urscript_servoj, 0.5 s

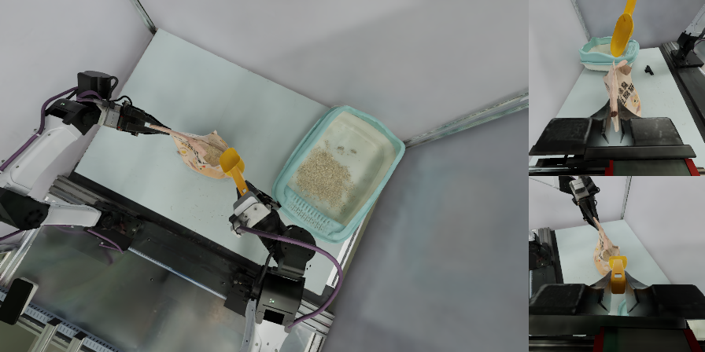R joints 10 74 83 -28 -52 -25, 322 -122 388, 44 87 -21, 90 -41 16, 21. L joints 5 98 78 -36 85 66, 374 179 263, 15 -99 -6, -98 -13 -18, 10. Camera 313 -176 907, 11 4 -99, 44 -90 1
servoj([0.1692, 1.2974, 1.4419, -0.4912, -0.9023, -0.4293]) # right
rq_move(193) # right
servoj([0.0944, 1.7024, 1.3527, -0.6248, 1.4916, 1.1475]) # left
rq_move(225) # left

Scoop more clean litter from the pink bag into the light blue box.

servoj([0.2228, 1.5472, 1.6416, -0.6444, -0.9592, -0.5736]) # right
rq_move(255) # right
rq_move(255) # left
